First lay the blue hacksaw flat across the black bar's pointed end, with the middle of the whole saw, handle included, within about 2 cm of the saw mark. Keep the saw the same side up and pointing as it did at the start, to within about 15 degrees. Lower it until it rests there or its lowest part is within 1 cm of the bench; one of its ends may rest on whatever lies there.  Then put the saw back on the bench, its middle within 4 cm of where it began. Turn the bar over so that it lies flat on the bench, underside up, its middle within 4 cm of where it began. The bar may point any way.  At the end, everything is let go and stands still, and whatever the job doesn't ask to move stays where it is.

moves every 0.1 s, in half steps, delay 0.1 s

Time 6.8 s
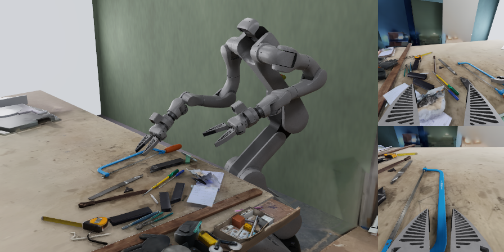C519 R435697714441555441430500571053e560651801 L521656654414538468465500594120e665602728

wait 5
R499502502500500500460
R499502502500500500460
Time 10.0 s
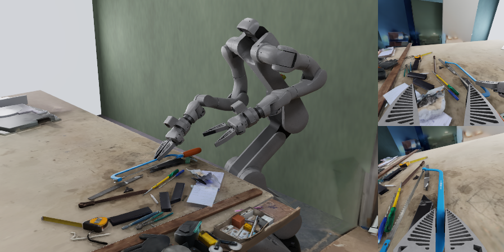C519 R459694687443556440437517576019e577647784 L521656654414538468465500594120e665602728

R494500498
R495500496
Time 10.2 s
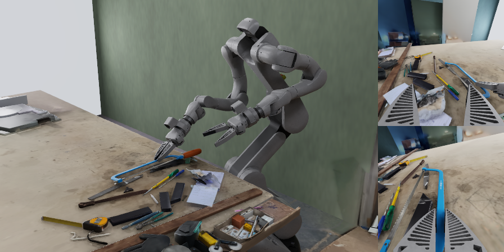C519 R459695687442556440437517576019e576647785 L521656654414538468465500594120e665602728

R497500497
R497498497
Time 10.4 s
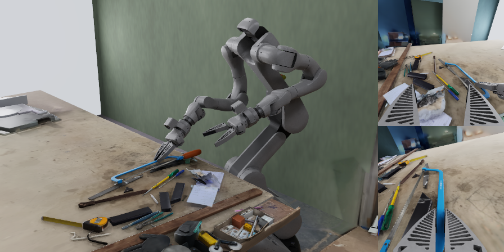C519 R459696687442556440437517576019e576647785 L521656654414538468465500594120e665602728

R497494497
R497494497
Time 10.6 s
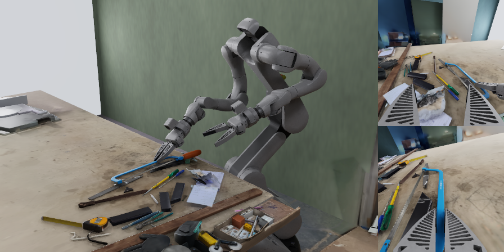C519 R459696687442556440437517576019e576647785 L521656654414538468465500594120e665602728

R497494497
R496492499
R498492499
R496494499
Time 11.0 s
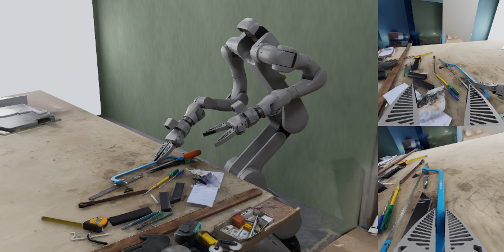C519 R458696687442555440437517576019e576647785 L521656654414538468465500594120e665602728

R498496499
hold
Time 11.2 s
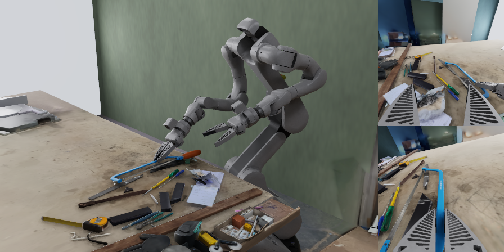C519 R458695687442555440437517576019e576647785 L521656654414538468465500594119e665602728

hold
R496470505
R493440508
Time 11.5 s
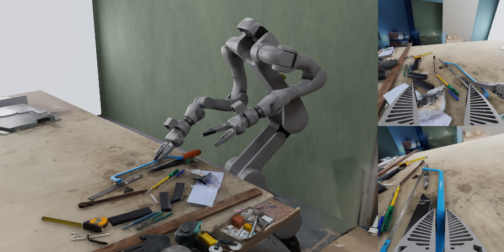C519 R458694687442555440437517576019e576647785 L521656654414538468465500594119e665602728

R473452528503498503490
R455474547506496507490
